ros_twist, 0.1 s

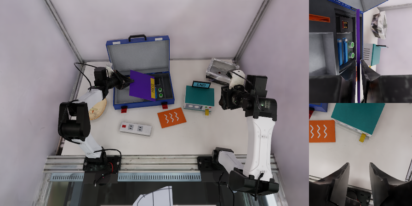R 219 -304 286, 68 18 -71, 25 -97 0, 32. L 434 158 164, 67 -64 -38, 4 -48 88, 5. Camera -179 -3 962, 50 3 -86, 0 -100 -3

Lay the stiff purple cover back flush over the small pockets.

right_twist: {linear: {x: 0.000, y: 0.000, z: 0.000}, angular: {x: 0.00, y: 0.00, z: 0.00}}
right_gripper: {position: 0.033}
left_twist: {linear: {x: 0.020, y: -0.129, z: -0.007}, angular: {x: 0.00, y: -0.07, z: 0.00}}
left_gripper: {position: 0.000}
